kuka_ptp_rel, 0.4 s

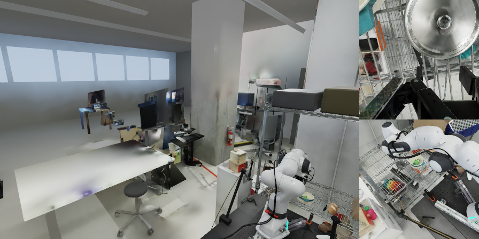R joints 9 71 0 -52 -1 122 14, 761 124 10, -4 -1 -100, 8 100 -1, 50. Camera -1171 -425 1085, 59 77 -24, 79 -61 0

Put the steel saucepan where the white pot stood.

PTP_REL {A1 0.07, A2 1.45, A3 -0.06, A4 1.59, A5 -0.09, A6 -0.18, A7 0.19}
